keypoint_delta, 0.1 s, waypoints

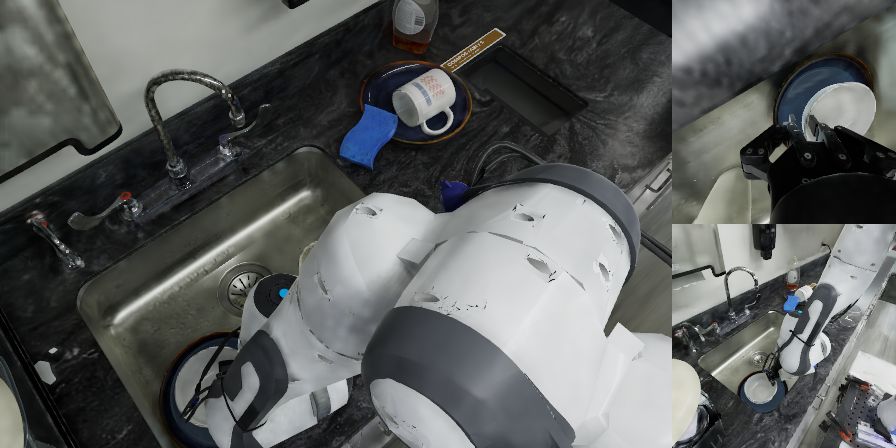R -132 941 245, -20 98 -4, -97 -20 -16, 30. Camera 855, 0 86 51, 100 0 0

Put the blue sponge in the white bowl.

R500498499505501500496499498
